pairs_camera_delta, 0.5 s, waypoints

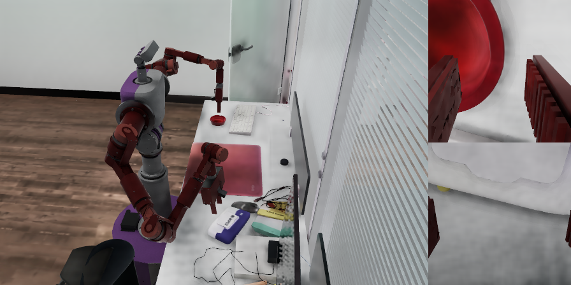R 11 278 1641, 13 86 50, -33 51 -79, 59. L 32 -211 2434, -2 94 35, 5 -34 94, 28. Camera 1264, 0 -83 -56

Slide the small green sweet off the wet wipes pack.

R: position x=+3 y=-8 z=+59 rotation rx=-3.7 ry=+16.6 rz=-1.5 grip=-30 | L: position x=+0 y=-7 z=-2 rotation rx=+0.1 ry=+0.1 rz=+0.3 grip=-1
